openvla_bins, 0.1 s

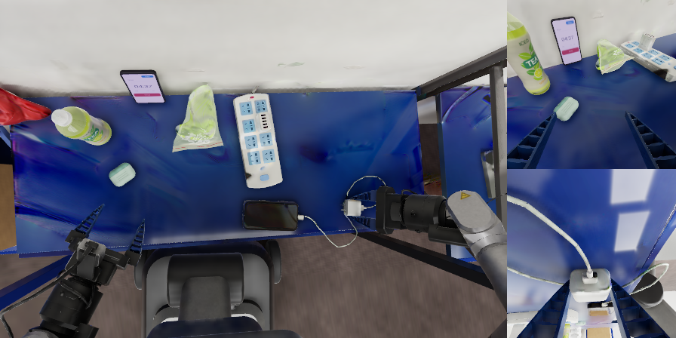R 277 107 887, -63 1 78, -4 100 -4, 44. L -296 108 720, 28 -83 49, 92 37 9, 90. Camera 870, 12 -3 -99

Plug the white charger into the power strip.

124 128 128 129 124 129 105 128 128 128 128 128 128 231
